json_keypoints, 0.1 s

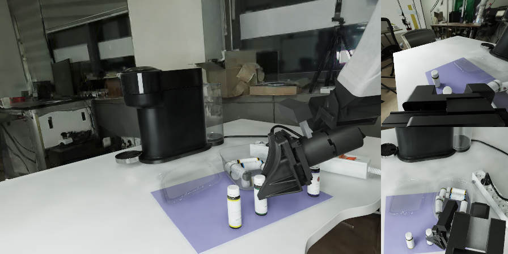R 416 -8 49, 47 82 -33, 86 -50 -1, 20. Camera 71 313 294, 87 -45 -22, -47 -88 -9
{"arm": {"points": [359.4, -106.2, 88.6, 398.4, 2.0, 48.8, 433.2, -18.3, 48.4]}}

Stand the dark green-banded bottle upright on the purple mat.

{"arm": {"points": [357.9, -105.1, 88.9, 401.2, 0.0, 47.9, 426.5, -14.6, 47.6]}}
